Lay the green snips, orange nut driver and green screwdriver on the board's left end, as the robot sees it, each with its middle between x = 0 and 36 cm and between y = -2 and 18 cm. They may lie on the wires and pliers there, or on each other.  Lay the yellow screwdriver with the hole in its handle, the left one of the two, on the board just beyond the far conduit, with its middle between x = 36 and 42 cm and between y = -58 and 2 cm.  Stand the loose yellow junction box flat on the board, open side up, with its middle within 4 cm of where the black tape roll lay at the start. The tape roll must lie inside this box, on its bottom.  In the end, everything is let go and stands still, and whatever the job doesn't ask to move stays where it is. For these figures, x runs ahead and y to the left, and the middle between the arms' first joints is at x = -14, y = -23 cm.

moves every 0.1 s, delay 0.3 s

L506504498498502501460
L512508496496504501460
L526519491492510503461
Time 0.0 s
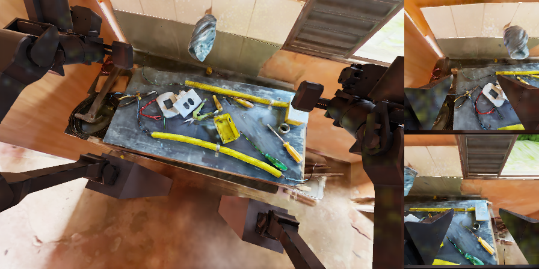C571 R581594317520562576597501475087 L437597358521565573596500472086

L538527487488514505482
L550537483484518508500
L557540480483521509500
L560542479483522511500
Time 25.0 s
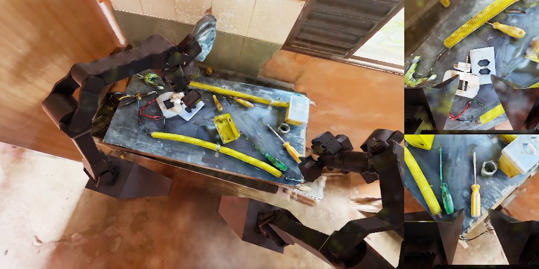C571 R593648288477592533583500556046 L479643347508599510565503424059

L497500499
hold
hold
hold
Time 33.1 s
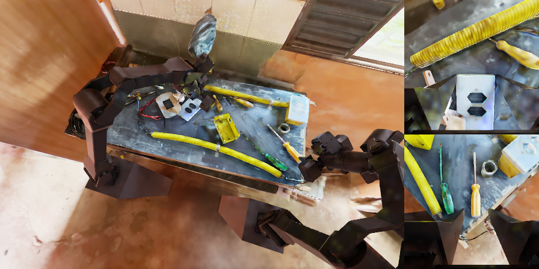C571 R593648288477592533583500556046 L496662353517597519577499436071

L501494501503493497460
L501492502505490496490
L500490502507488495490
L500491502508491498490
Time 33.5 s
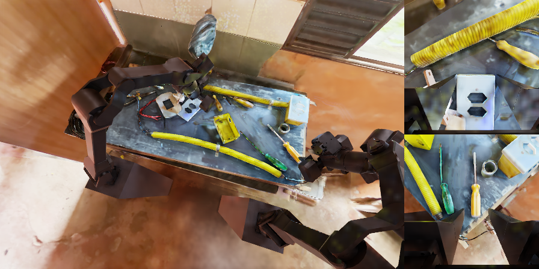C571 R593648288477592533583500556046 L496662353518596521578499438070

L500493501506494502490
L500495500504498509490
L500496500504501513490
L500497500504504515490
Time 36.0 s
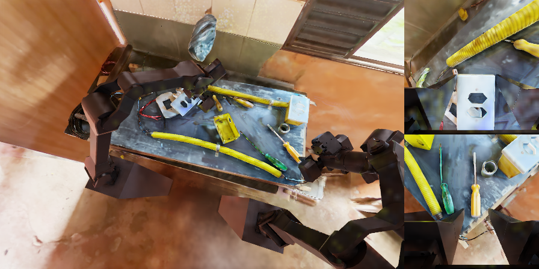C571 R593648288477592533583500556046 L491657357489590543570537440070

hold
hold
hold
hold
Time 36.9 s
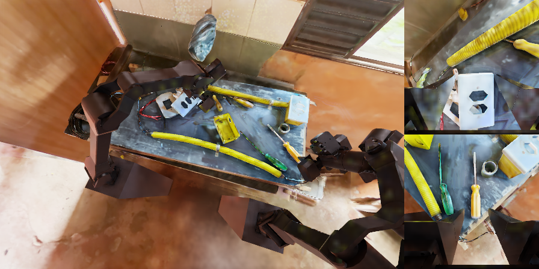C571 R592650289477592533583500556046 L491655357489590543570537439077

R497517507 L467453482500497478508
R499507503500500500460 L453452489502494475500
R499503500500500500460 L448451494504492476500
R500500500500500500469 L444450503508491481500
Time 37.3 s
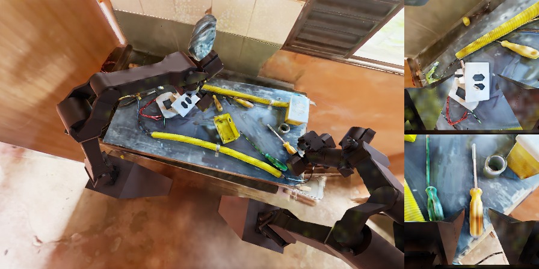C571 R590660294477591534583500556046 L487640350499590543575529441083

R501500500500500500479 L443452509510490485500
R500500500500500500479 L440454514512489488500
R500499500500500500479 L441455515512488490500
R501494500 L445460515511489492500
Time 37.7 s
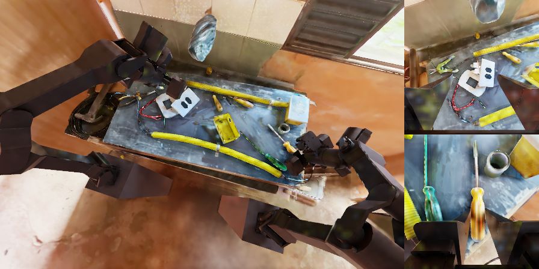C571 R589662294477591534583500556022 L467620349521583551587508452086

R500488500 L452463513511491493500
R500476500 L466475509507493496500
R500468500 L480484505505496497500
R500472500 L491494503502498499500
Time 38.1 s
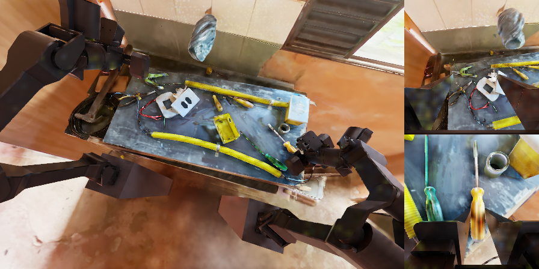C571 R589660294477591534583501555022 L444603355522571567595502468086

R500481500 L496498501
R500491500
R500497501
hold
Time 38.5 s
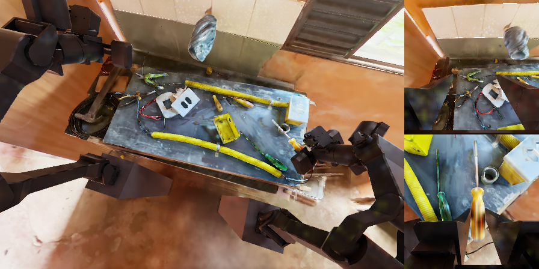C571 R589650294477591534583501555022 L436597357521565573596500473086

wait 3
R492497501
R484495503500498500490
R465491507501496500490
R449488510501494500490
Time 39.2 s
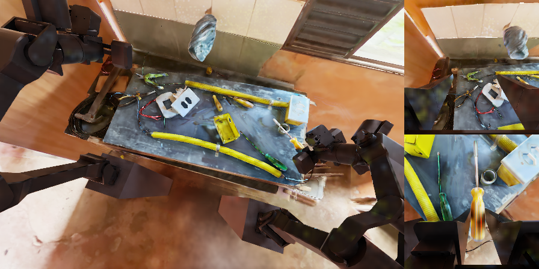C571 R589649294477591534583500556022 L437597357521566573596500472086

R435492513501493501490
R430496515501493501490
R426499515501493501490
R426499514501493501490
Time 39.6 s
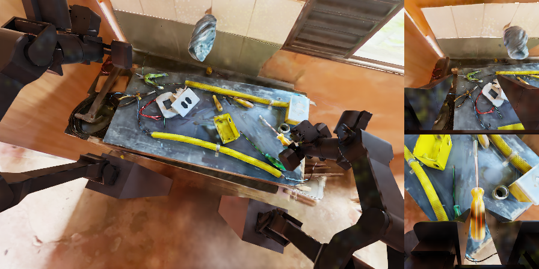C571 R573645297475591533579500561022 L437597357521566573596500472086

R426499514501493501490
R426499515502492501490
R427499515502493501490
R426499515501493501490
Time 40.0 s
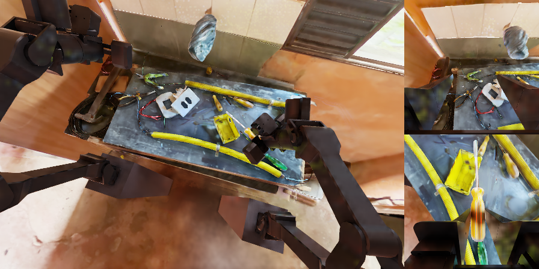C571 R544644303470590532573500569022 L437597357521566573596500472086

R427498515501492501490
R426498515501492501490
R426500515501492501490
R426499515501493501490
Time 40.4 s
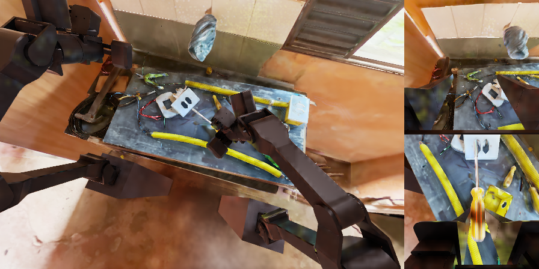C571 R514644309466589530565499576022 L437597357521566573596500472086

R426498515501493501490
R426498515501492501490
R426498514501492501490
R427498515502493501490
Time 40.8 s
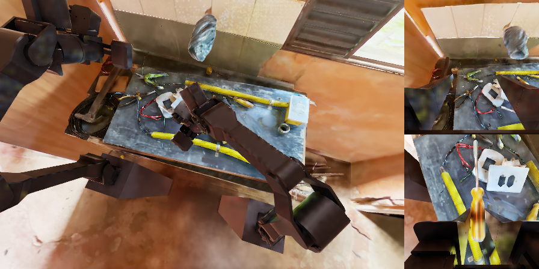C571 R484644314462588527556499583022 L437597357521566573596500472086

R438503512501494500490
R449510510499495499490
R471522506497497497490
R486531502496498496490
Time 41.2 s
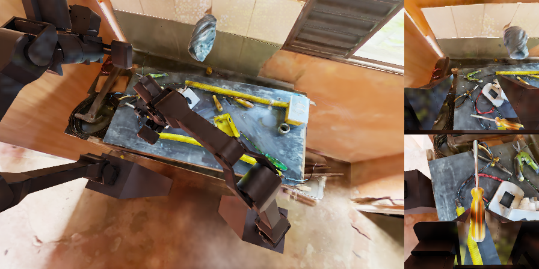C571 R455645320458588524547498588022 L437597357521566573596500472086

R497531500496499496490
R499525499497500497490
R500516501
R500512500
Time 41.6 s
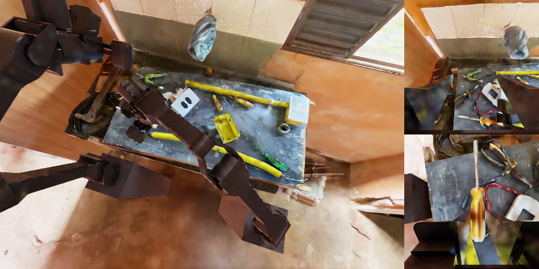C571 R445654322462590519544499590022 L437597357521566573596500472086

R500508500500500499516
R500503500500500499516
R500500501500500500515
hold
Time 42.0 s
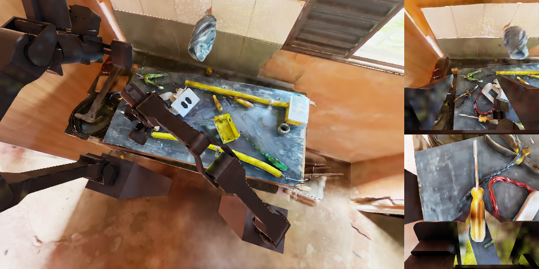C571 R444661322463591518544500590022 L437597357521566573596500472086

hold
hold
hold
hold
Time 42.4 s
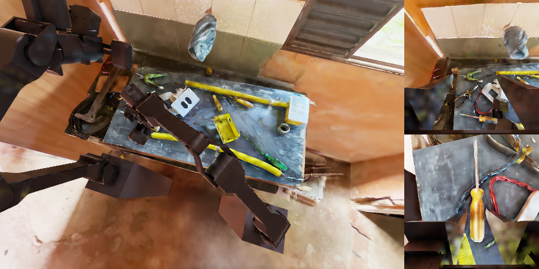C571 R444661322464591518544500590037 L437597357521566573596500472086

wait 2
R503493498
R506486497
R514470493
R519457490
R533461486500501500500
R546472483500502500500
R559489481500504500500
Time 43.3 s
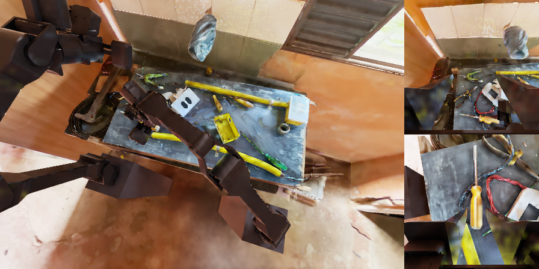C571 R448653320464591518544500590037 L437597357521566573596500472086

R566499480500505500500
R570503478500505500500
R570503478500504500500
R570502478500504500500
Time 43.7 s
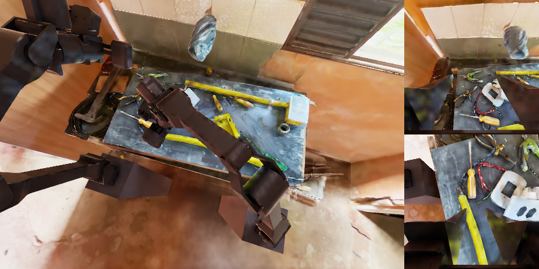C571 R467643314464591519547500588037 L437597357521566573596500472086

R571503478500505499500
R570502478500505499500
R570502479500505500500
R569502478500504500500
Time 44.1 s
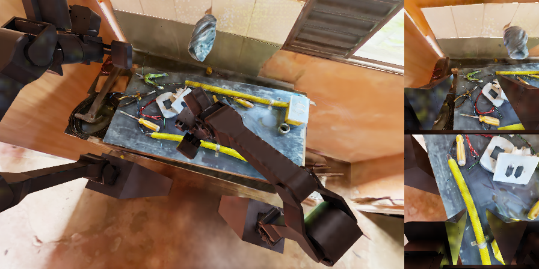C571 R496644305466592521553500585037 L437597357521566573596500472086

R570501478501505500500
R570501478501505500500
R569501478500505500500
R569502477500504500500
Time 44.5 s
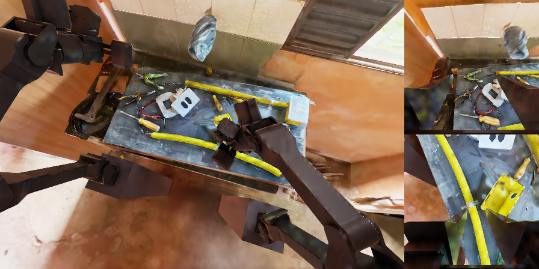C571 R524644297467591524559500581037 L437597357521566573596500472086

R570503478501504499500
R563506480500504499500
R557507483500504500500
R539507488
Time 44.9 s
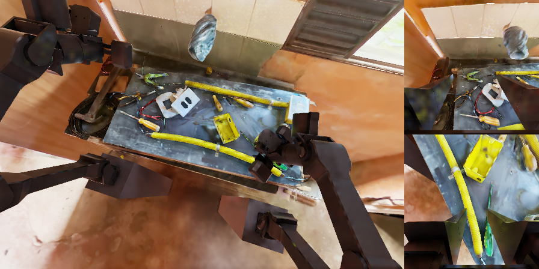C571 R553645288469591526564500577037 L437597357521566573596500472086

R525505492501501500500
R510502496
R504501499
hold
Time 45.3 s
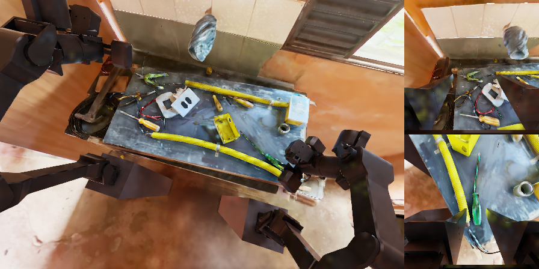C571 R572647282470591527567500574037 L437597357521566573596500472086

hold
hold
hold
R498508504500500500494
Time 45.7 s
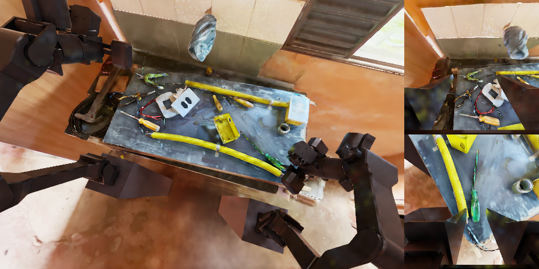C571 R574648281470591528567500574037 L437597357521566573596500472086

R496518507500500500494
R493528510
R490534511
R492527508
R495517505
R498507502499501500469
